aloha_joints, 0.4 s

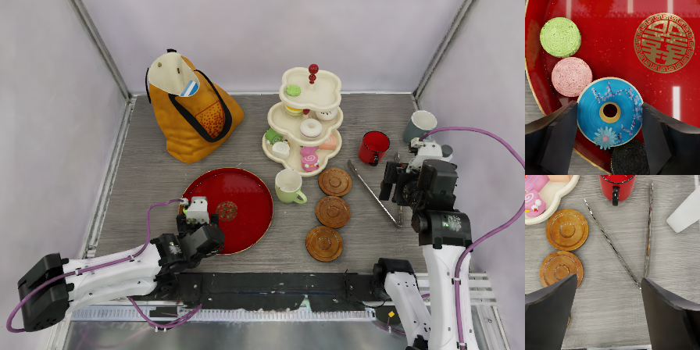R joints -6 38 51 -49 0 0, 213 -320 233, 81 -7 -58, -8 -100 0, 67. L joints -61 46 12 -25 -44 -49, 166 209 36, 79 1 -62, 2 -100 0, 62. Camera -176 13 961, 50 2 -87, 1 -100 -2
[-1.063, 0.798, 0.215, -0.441, -0.770, -0.851, 0.71, -0.098, 0.656, 0.891, -0.856, -0.009, -0.002, 0.77]

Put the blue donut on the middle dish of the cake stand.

[-1.032, 0.733, 0.481, -0.772, -0.731, -0.753, 0.54, -0.098, 0.656, 0.891, -0.856, -0.009, -0.002, 0.78]
